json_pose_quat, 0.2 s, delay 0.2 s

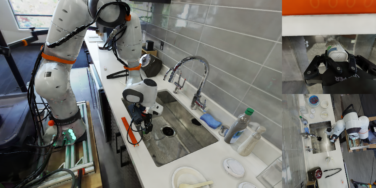R 407 -59 119, 0 1 -100, 0 100 1, 69. Camera 123 -592 803, 34 75 -57, 93 -37 6
{"arm": {"position": [0.407, -0.059, 0.119], "rotation": [0.000, 0.000, 1.000, 0.004], "gripper": 0.069}}

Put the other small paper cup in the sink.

{"arm": {"position": [0.409, -0.061, 0.089], "rotation": [0.000, 0.000, 1.000, 0.000]}}
